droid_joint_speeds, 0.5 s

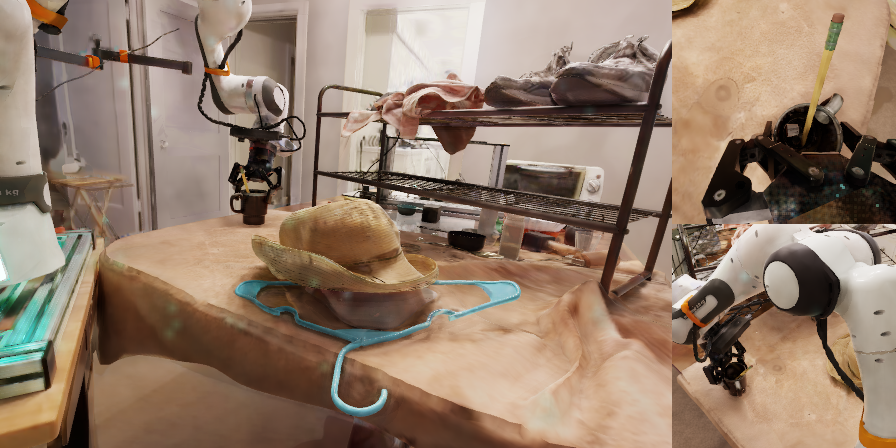R joints 20 37 18 -102 -19 109 -4, 442 287 63, -29 -35 -89, -78 63 0, 89. Camera 188 -662 245, 47 85 -23, 88 -46 7

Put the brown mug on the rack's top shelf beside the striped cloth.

[0.00, 0.00, 0.00, 0.00, 0.00, 0.00, 0.00, 0.45]
